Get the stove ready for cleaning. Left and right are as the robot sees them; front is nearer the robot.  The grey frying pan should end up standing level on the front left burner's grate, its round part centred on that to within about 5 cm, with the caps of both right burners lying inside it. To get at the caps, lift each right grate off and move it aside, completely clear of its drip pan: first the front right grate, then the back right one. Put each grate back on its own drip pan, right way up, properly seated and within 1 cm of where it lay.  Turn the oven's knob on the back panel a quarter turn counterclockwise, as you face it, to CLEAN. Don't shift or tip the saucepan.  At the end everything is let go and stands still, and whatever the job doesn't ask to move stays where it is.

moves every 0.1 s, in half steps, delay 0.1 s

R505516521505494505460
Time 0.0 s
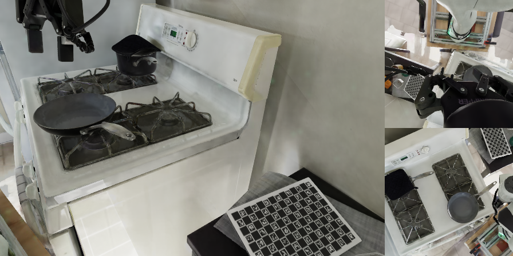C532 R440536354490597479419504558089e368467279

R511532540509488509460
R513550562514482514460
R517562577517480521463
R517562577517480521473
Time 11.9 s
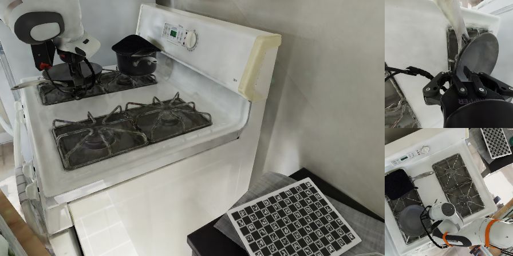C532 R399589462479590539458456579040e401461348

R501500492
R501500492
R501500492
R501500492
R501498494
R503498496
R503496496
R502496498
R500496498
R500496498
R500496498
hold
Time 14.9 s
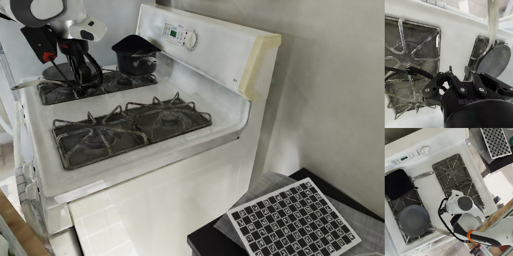C532 R417579431488596526438472574045e398453319

R555506413488480484500
R547504426490484486500
R547502424490482486500
R549502422488480484500
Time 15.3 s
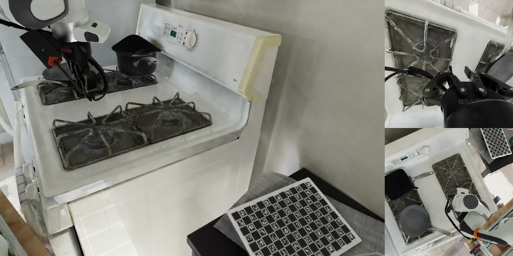C532 R423580420492597521431479569045e396453313

R555504413488478484500
R548502428490484486500
R548502428490484486500
R546500432490484486500
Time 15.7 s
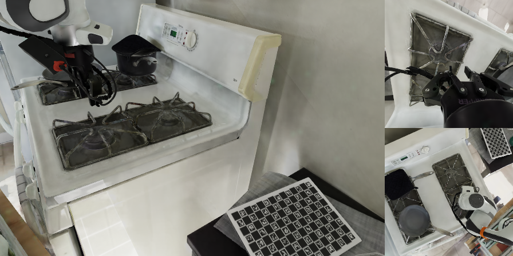C532 R429581410496599516425487564045e394453307

R546500434490484486500
R543500439492486487500
R535498448491488489500
R530498458493490491500
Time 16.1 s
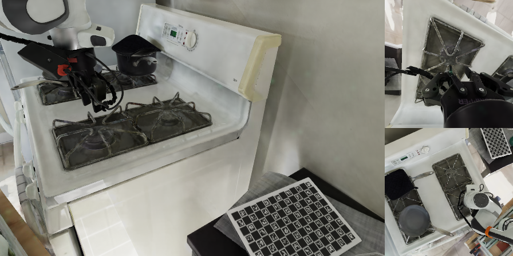C532 R434582402501599513420493560045e392454303

R527498463493490491500
R526498469495492493500
R526498471495492493500
R526496473495492493500
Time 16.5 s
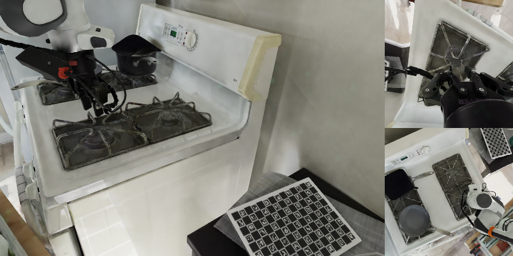C532 R436583398503599511418495557045e390455301

R528496476495492493500
R526496475493494493500
R523496481495496495500
R520496485495496495500
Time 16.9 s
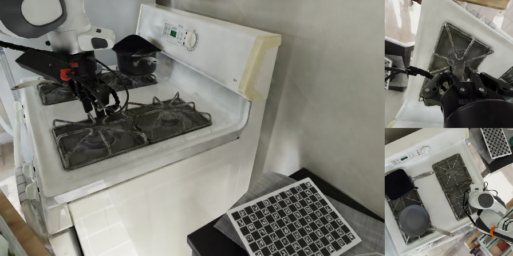C532 R437583395504599510417497556045e390455299

R518496490497496495500
R518494490497496495500
R515494492496498497500
R517494492
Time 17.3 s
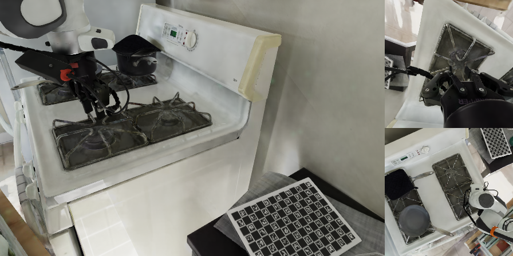C532 R438583395504599510417498555045e389455299

R515496494
R510496497
R504496503
R501498504
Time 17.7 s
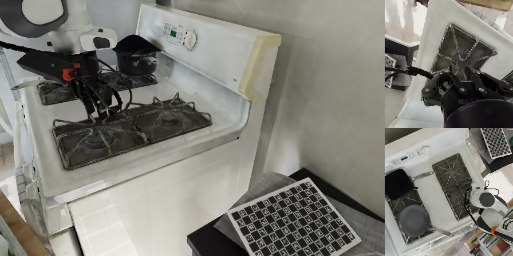C532 R439583393505599509416499555045e389455299

R499498506
R499500504
hold
hold
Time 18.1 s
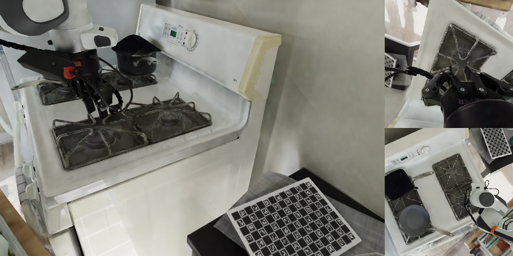C532 R439582394505599509416500555045e389455299

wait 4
R501526504
R503546506
R505552511
R506556513
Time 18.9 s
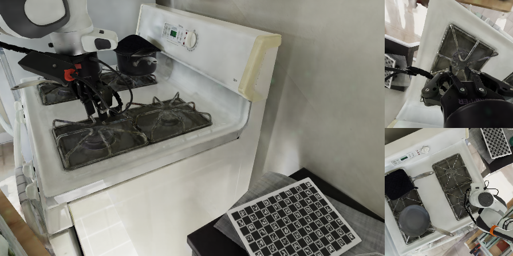C532 R439585394505600508416500555045e390454302

R504552513
R505546511
R505536511
R505530509
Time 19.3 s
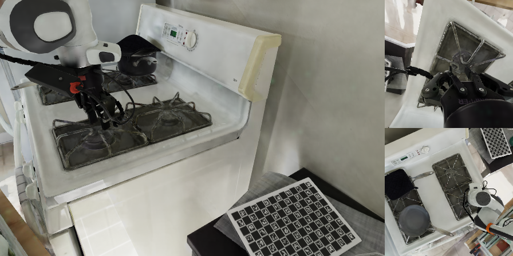C532 R439592394504600507416500554045e394453309

R505524509
R505522509
R505522509505500497500
R505524509505500497500
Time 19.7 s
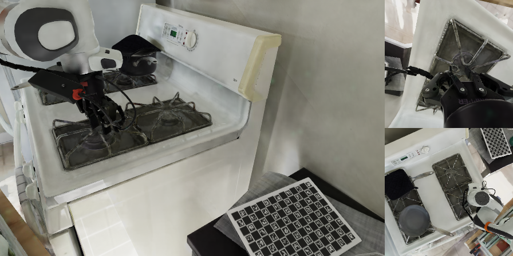C532 R440595395504600507416500554045e396453313

R505518507505500497500
R503514506
R503508506
R503504506
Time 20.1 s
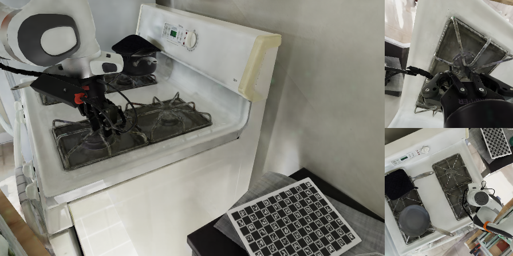C532 R440597395504600507416500554045e397453315

R503502506
R503502505505502497500
R501502504
hold
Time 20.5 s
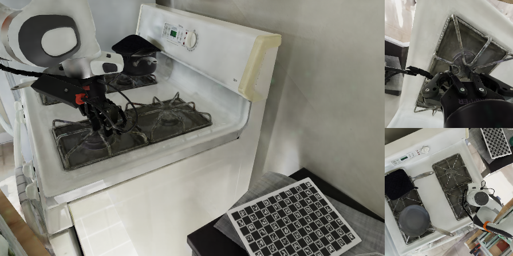C532 R440597396505600508416500554045e398453316

hold
hold
hold
hold
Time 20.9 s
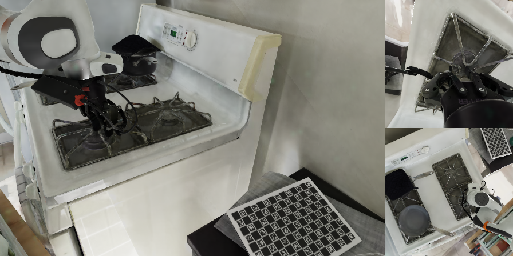C532 R440598396505599509416500555045e398453316

hold
hold
hold
R500498498500500500460
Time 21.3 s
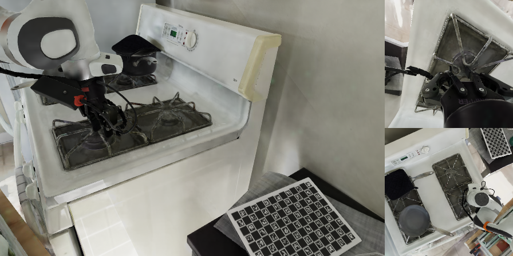C532 R440598396505599509416500555045e398453316

R500498498500500500460
R500498498500500500460
R500498498500500500467
R500498498500500500476
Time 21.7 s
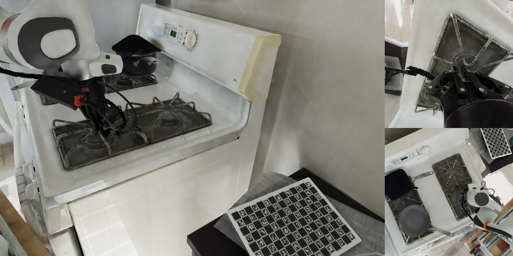C532 R440598396505599508416500555016e398453316

R500498500500500500484
R500498500500500500484
R500498500500500500484
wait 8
R500468500
R500440500
R519408509
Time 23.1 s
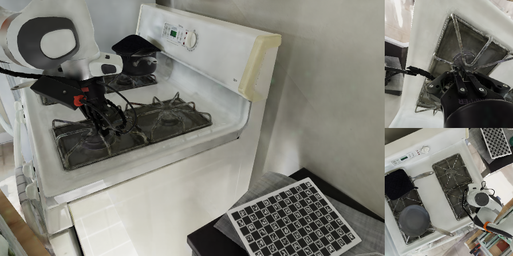C532 R440597395505600508416500555016e396453313

R537382523502500500490
R563402537504498503490
R582432546505498505490
R594466548503496508490
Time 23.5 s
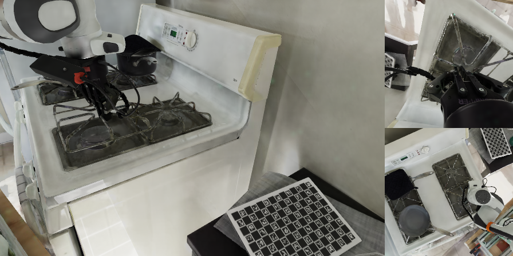C532 R446583398506599510417500556016e393453307

R571490538499496508490
R573502544499496510490
R577506553498496512490
R588504561498496512490
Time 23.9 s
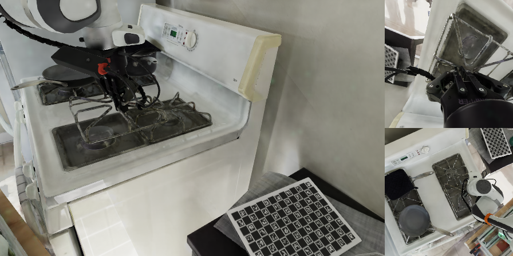C532 R456582401505599510417498556016e398453312

R574504551499496510490
R577504553499496510490
R579504555501496510490
R589502559501496510490
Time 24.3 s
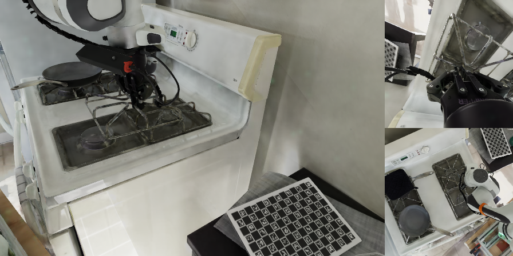C532 R466582406502599510417496556016e404454320

R574502551501496510490
R578504551501496510490
R581506554501496510490
R591504559501496510490
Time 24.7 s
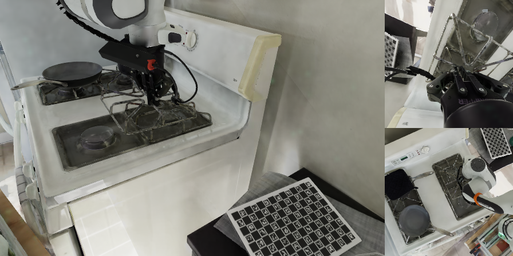C532 R476582411500599510418494556016e410455327

R598510564502496512490
R598518564502496514490
R585522558502496514490
R573530553502494514490
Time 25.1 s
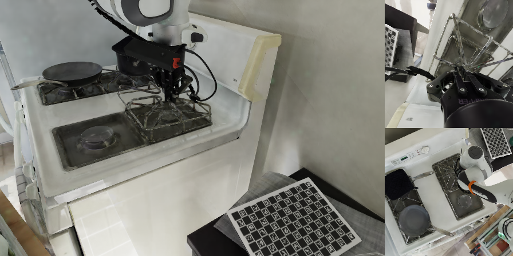C532 R488582416496599511418491557016e417458335

R562530549502494514490
R552528544504494515490
R539520538503496510490
R530522532503496508490
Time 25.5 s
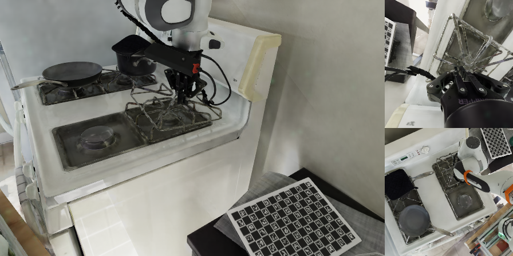C532 R496586420492599511418487556016e423462342

R520522529503496508490
R515522526505496509490
R513520524505496509490
R511520522503494506490
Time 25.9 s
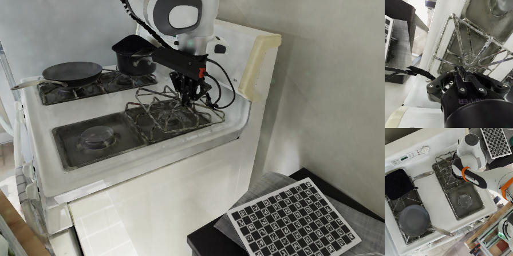C532 R497589421490599511419486557016e425464345

R509520521503494506490
R507522521503496505490
R505518521503496505490
R505512521505496505490
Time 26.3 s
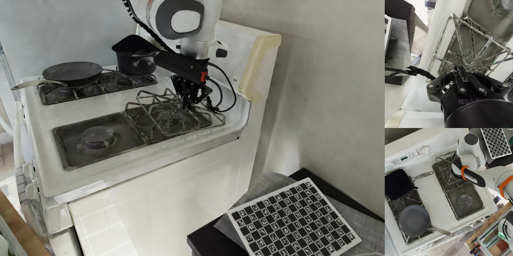C532 R498591421490599510419486556016e427465346

R507508523505496505490
R507506523506496503490
R507506521506496503490
R507506521506496503514
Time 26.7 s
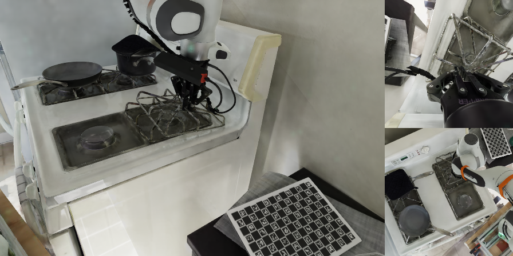C532 R498591421489599511419485556016e427466347

R507506519
R506504513
R503504506500498502496
R498506498498500502489
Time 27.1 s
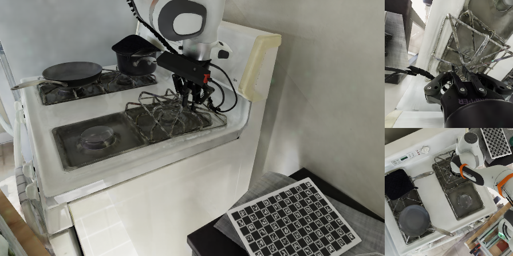C532 R499591424489598514418483555029e428467347

R495512495498500502491
R491512495
R491510495
R491510495
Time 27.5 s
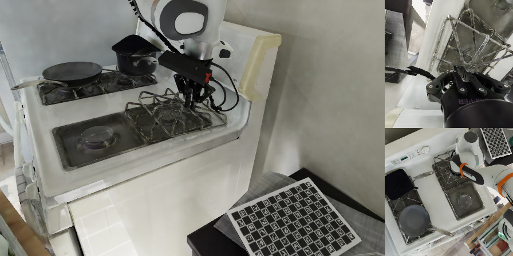C532 R499591424488598513418483555019e428467348

R491510495
R491510495
R491510495
R493510495
R493508495
R493508495
R493508495
R495506495
R496500497
R502494498
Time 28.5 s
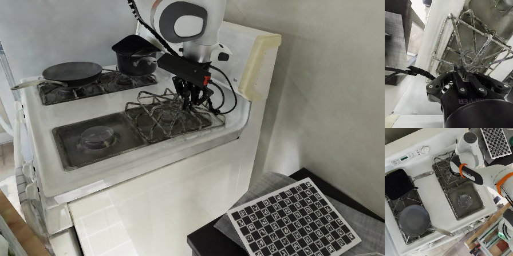C532 R498593424487598512418483555019e429467348

R504492501
R504490501
R504490501
R504490501
R504490501
R504490501
R504490501
R508462497500500498527
R511432493500500498527
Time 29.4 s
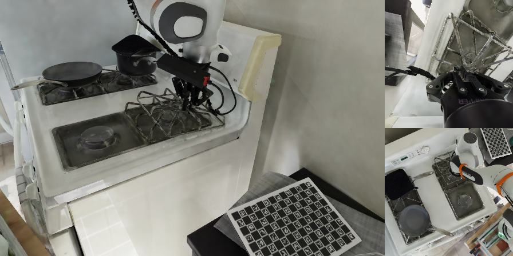C532 R498593424487598512418483554022e428467347

R484414482498500498540
R454406467494500497540
R423434461492502497540
R403464458490502497540
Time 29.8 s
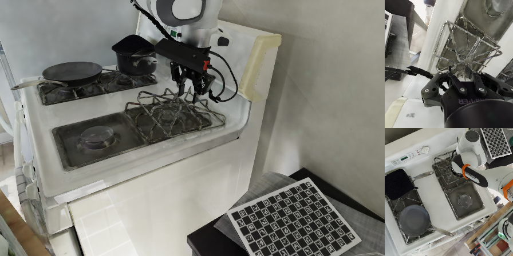C532 R495580423489599513417484554058e423462342

R393490459490504497530
R422502467490502497521
R427506470493504495512
R429506474495504493500
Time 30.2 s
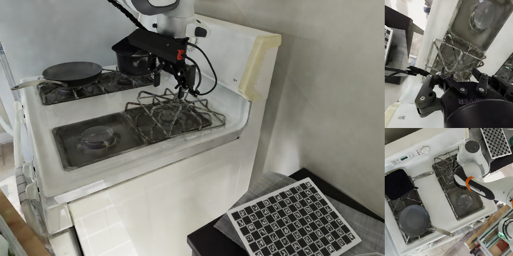C532 R481578418489599509417486555088e415458334

R419506473495504491500
R436504479495502491500
R432500478495502491500
R428500478495502491500
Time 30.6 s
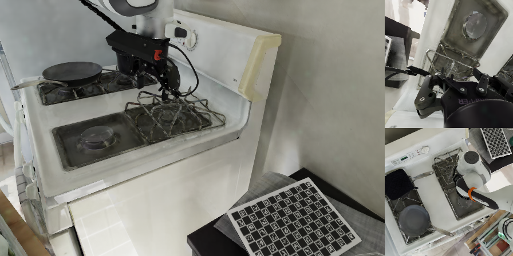C532 R470579415491599506417489555088e410455329

R420502477495504491500
R438502481497504492500
R436510481497504492500
R434518479497502490500
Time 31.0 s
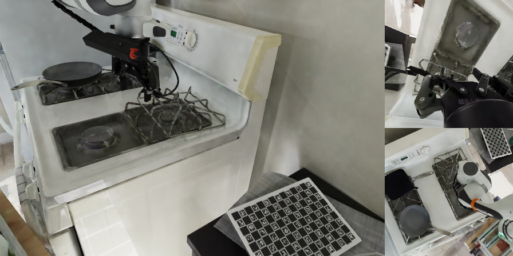C532 R458579412493600504418492556088e405454323

R426528478495502489500
R444522484497502492500
R451532487497502492500
R463538489499504494500
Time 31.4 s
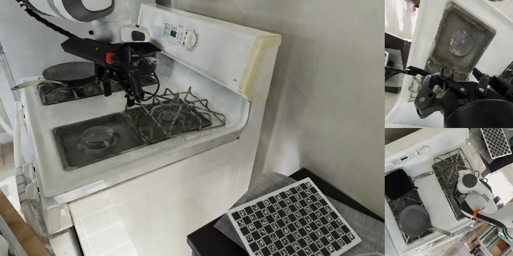C532 R448583409496600502417496556088e401453320

R467544489499504494500
R471544492499502494500
R478536497499502494500
R484532502
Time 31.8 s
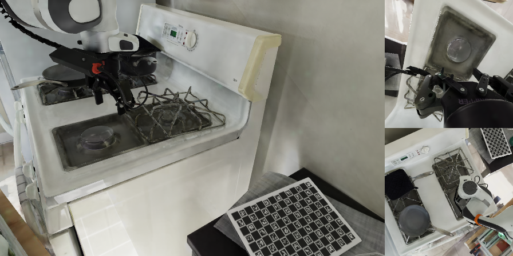C532 R442589406497600501418497557088e400453320

R489528505
R493526507
R495526507
R497528510499502496500
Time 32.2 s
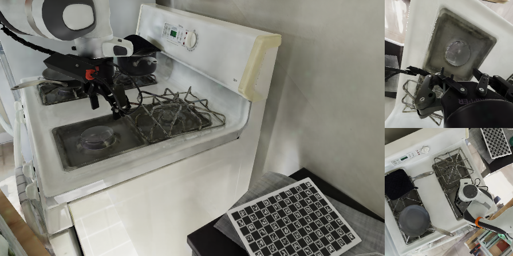C532 R440591405498600501418498557088e400453320

R497528510
R495528509
R499524510
R500518512
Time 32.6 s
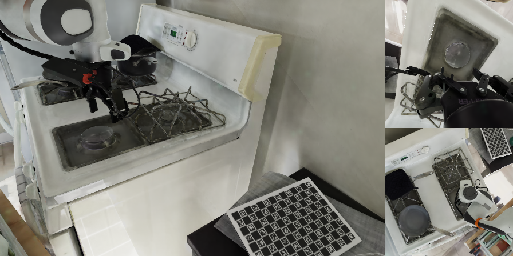C532 R439593405499600501418499557088e401453321

R502514512
R504512513
R504510513
R504510513
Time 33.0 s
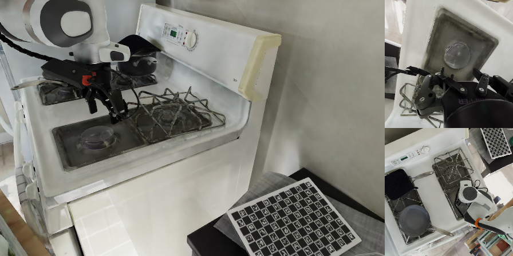C532 R439594405499600501418499557088e401454322

R502510512
R503508510
R503504508
R505500507
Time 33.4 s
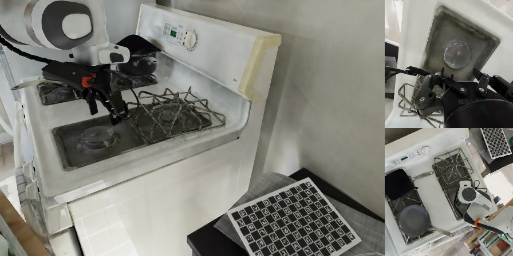C532 R439595406500600501418500558088e402454323

R503498505
hold
hold
R501498496
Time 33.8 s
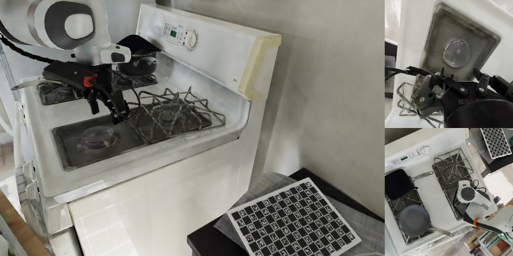C532 R439595407500600501418500558088e402454325

R501498496
R501498496
R501498496
R501498496
R501498496
R501498496
R499520494498500500500
R499542492
R499556492
R501562496
R500554498
R498542500
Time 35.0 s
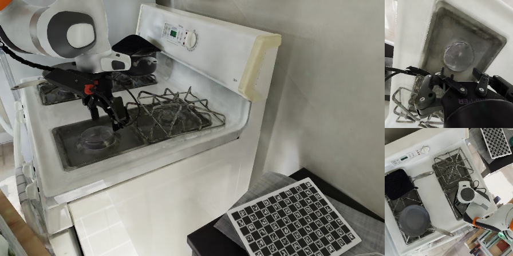C532 R439602405500600499418500558088e404455329

R493526493
R488514484
R485508478
R481504477
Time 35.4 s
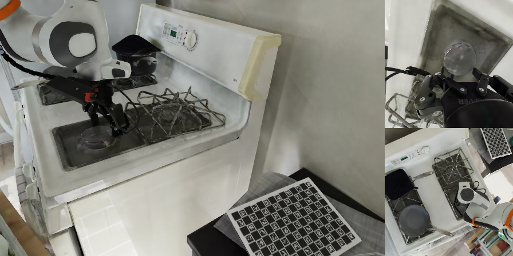C532 R438605404499600498418501558088e406455331

R481498477
R484494484
R484494482
R485494480
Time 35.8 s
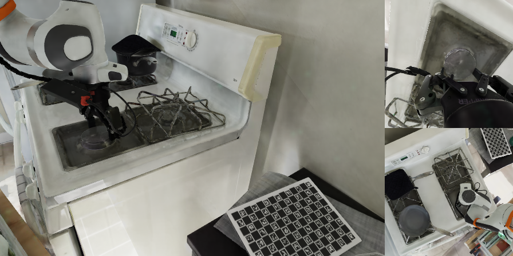C532 R436606402499600498418501558088e405455330

R485494478
R485496478
R485496480
R488496482
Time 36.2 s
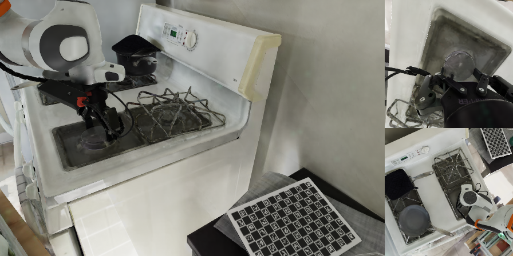C532 R435606400500600499418501558088e404455329

R490496484
R491496489
R493496489
R493496491
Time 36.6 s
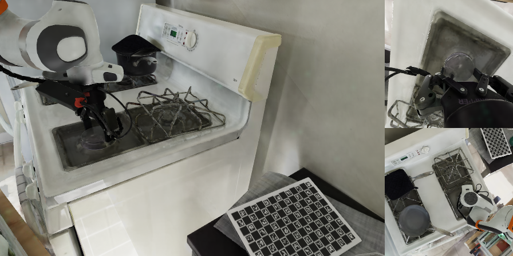C532 R435605400500600499418501557088e403455328

R493496491
R493498491
R495498493
R497498495
hold
